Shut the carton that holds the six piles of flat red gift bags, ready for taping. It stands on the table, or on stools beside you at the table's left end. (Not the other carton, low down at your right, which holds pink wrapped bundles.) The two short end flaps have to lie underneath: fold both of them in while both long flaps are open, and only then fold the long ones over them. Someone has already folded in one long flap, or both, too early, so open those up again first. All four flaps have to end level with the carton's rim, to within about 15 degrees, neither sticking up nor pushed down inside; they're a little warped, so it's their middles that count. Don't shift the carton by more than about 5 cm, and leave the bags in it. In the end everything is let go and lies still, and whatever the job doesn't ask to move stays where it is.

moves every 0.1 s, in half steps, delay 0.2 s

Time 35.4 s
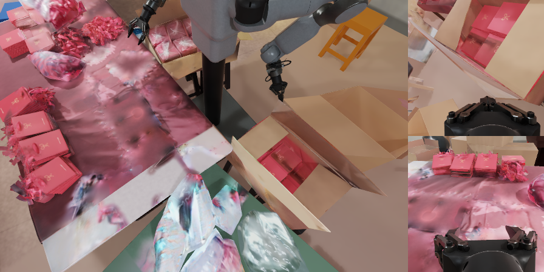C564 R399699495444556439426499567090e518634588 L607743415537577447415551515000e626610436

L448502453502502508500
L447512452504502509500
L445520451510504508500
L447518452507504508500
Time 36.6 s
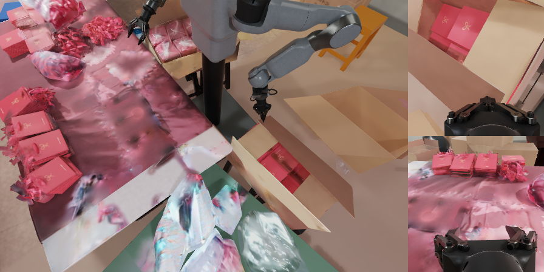C564 R399699495444556439426499567090e518634588 L582759394526590465412537530000e625628422

L489540483511502501500
L492528486509500500500
L493498492510502499500e498504492
L491472495511504497500
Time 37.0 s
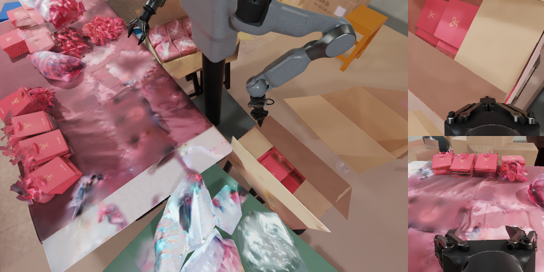C564 R399699495444556439426499567090e518634588 L580767393525593472412534533000e624633418

L484440500512504495500
L478418502514506496500
L447416484514510499500e498462426
L426422468515514502500e487478396
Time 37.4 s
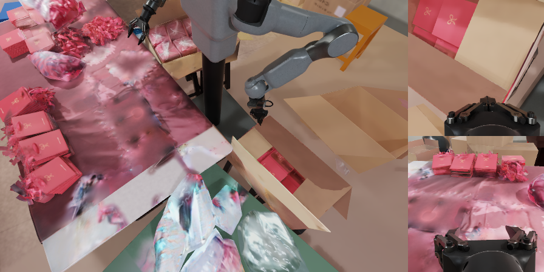C564 R399699495444556439426499567090e518634588 L578759393528594481414533538000e624631415

L420444458509516505500
L433460460506512506500
L435468464506510506500e470494410
L456478471501506503500e469480407
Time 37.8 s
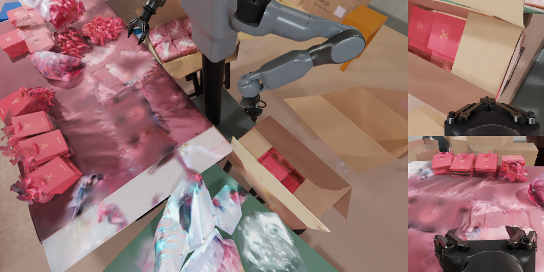C564 R399699495444556439426499567090e518634588 L566746389526596489417528548000e622627399

L458480472502508501500
L451478473505510503500
L434472459503512506500e455482416
L457482474501506503500e456468418
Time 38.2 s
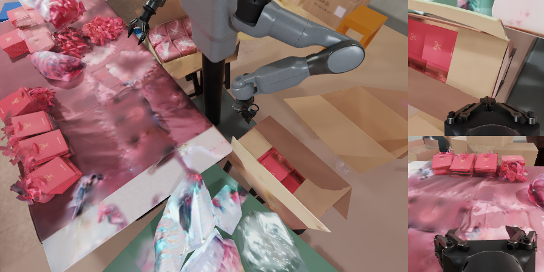C564 R399699495444556439426499567090e518634588 L555741383523597491420524554000e615625383

L460482473499508502500
L454478476503508502500
L438472459503510504500e444472428
L459482470501506503500e452466439
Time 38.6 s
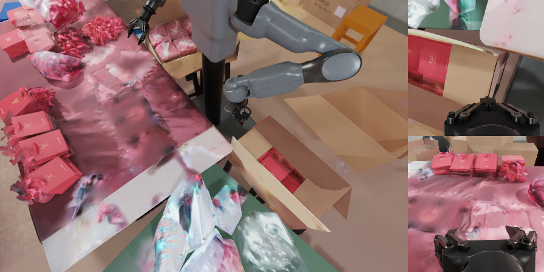C564 R399699495444556439426499567090e518634588 L546737379521597492422522558000e608622371

L464480471498506499500
L457474470501508498500
L440468451497510501500
L463480468
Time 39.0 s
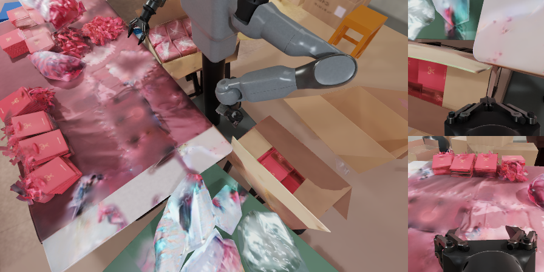C564 R399699495444556439426499567090e518634588 L537733373521598493425520563000e599618360

L473482458497506494500
L478480444498506487500
L471476429492506489500
L484486455495504493500
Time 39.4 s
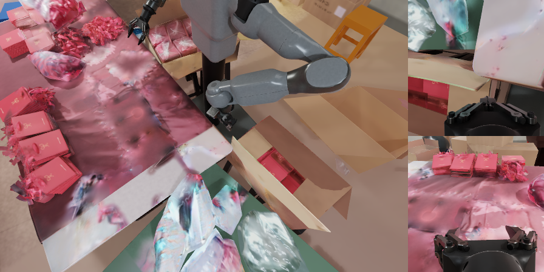C564 R399699495444556439426499567090e518634588 L530728366524597492428523566000e590615352

L496494461495502493500
L508498461495500488500
L508498461495500488500
L508500470496500491500
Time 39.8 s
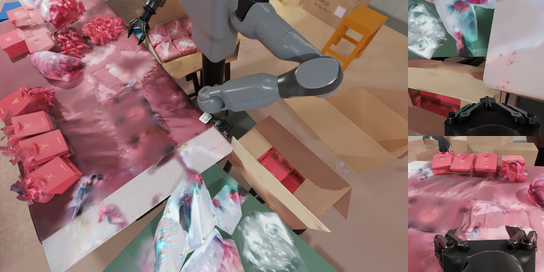C564 R399699495444556439426499567090e518634588 L528725355531594488432531566000e581611347

L508500477498500492500
L506500485498502495500e472480489
L507502488498502495500e470476488
L507502488498500495500
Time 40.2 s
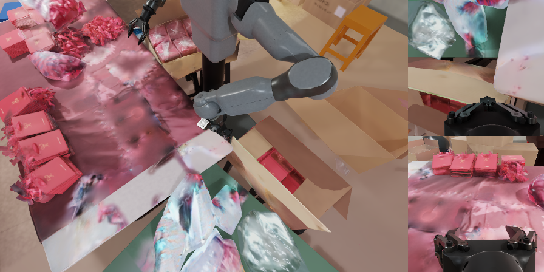C564 R399699495444556439426499567090e518634588 L529725350536592486434535566000e576609344

L506504490497498496500
L506504490497498496500
L508504493498500495500e465470490
L507504492e458464488
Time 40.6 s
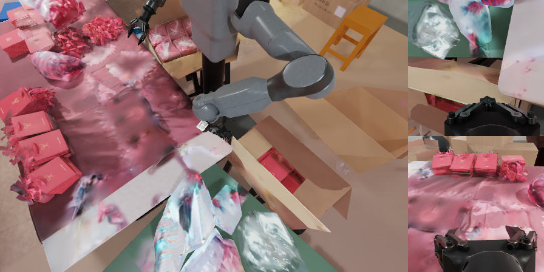C564 R399699495444556439426499567090e518634588 L531726348539591485435539565000e571605342

L504500493
hold
hold
hold
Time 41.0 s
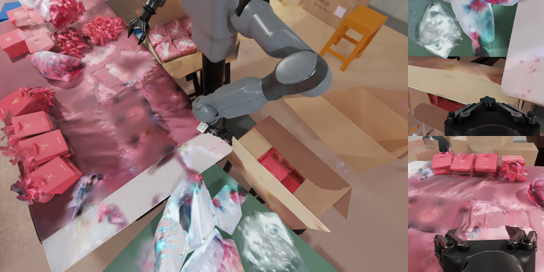C564 R399699495444556439426499567090e518634588 L531726347540590484435540565000e567601341

L509514496500498496500
L521528491498496492500
L530544487496494491500
L528554486496494491500e435502485
L539546496498494492500e449506488
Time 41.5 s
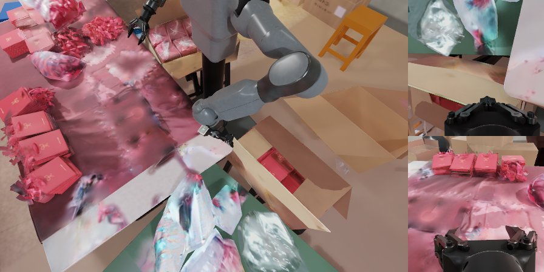C564 R399699495444556439426499567090e518634588 L535732346544588484435544562000e561601340

L551534508499496490500
L560516531500494488500
L558502544499494490500
L546498541501496494500
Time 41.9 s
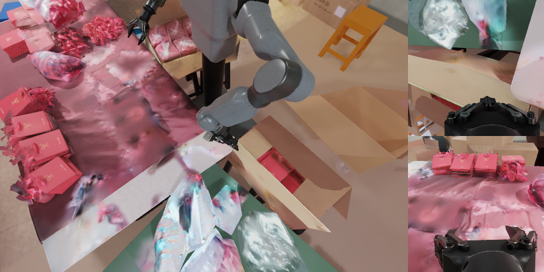C564 R399699495444556439426499567090e518634588 L542739346549586484435548559000e555602338

L549506543503494495500
L554514544500492496500
L551512540501494494500
L548520541502492497500
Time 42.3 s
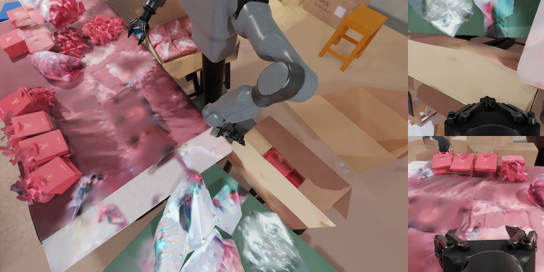C564 R399699495444556439426499567090e518634588 L552740354553583486434551555000e558605338

L550530542501488498500
L548526538503490499500
L540534531503492502500e527524506
L542546535503488504500
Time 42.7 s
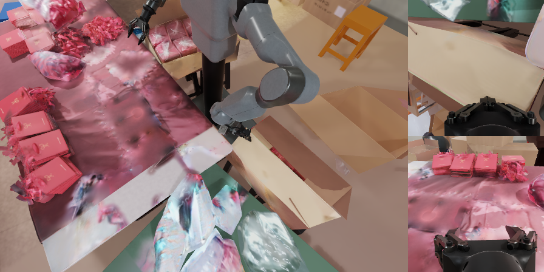C564 R399699495444556439426499567090e518634588 L561745361555583490431551551000e560608339

L536538529503488504500
L528538520502490505500
L524544515502490508500
L524542515503490506500
